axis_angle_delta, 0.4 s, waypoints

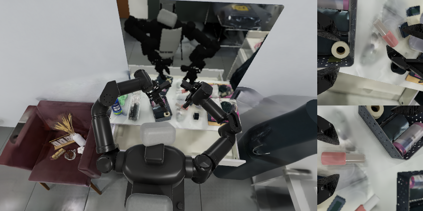R 539 -189 59, 12 32 -94, 94 -35 0, 64. L 451 -44 97, -13 -49 -86, -90 -30 30, 54. Camera -194 -28 1129, 55 3 -84, 7 -100 1

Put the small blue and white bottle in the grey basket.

right position: 0.0 0.0 0.0; gripper: 6.3
left position: -2.0 -0.1 -0.6; rotation: 0.12 -0.58 -0.80 24.4; gripper: 5.3
